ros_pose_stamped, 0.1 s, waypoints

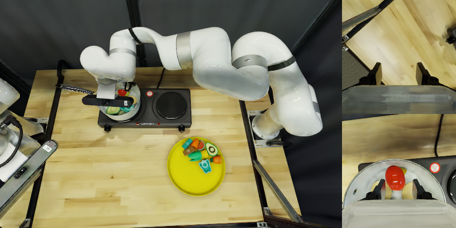R 151 104 157, 25 -4 -97, -13 -99 1, 50. L -171 308 285, 0 0 -100, 80 -60 0, 59. Camera -299 -82 886, 40 -2 -91, -4 -100 1
right_pose: {position: {x: 0.1513, y: 0.1038, z: 0.1574}, orientation: {x: 0.990, y: -0.062, z: 0.129, w: 0.014}}
right_gripper: {position: 0.0504}
left_pose: {position: {x: -0.1711, y: 0.3079, z: 0.2852}, orientation: {x: 0.895, y: 0.446, z: 0.001, w: 0.001}}
left_gripper: {position: 0.0588}

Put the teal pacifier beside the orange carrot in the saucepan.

right_pose: {position: {x: 0.1304, y: 0.0847, z: 0.1874}, orientation: {x: 0.990, y: -0.062, z: 0.129, w: 0.012}}
right_gripper: {position: 0.0506}
left_pose: {position: {x: -0.1712, y: 0.3078, z: 0.2850}, orientation: {x: 0.895, y: 0.447, z: 0.001, w: 0.001}}
left_gripper: {position: 0.0596}
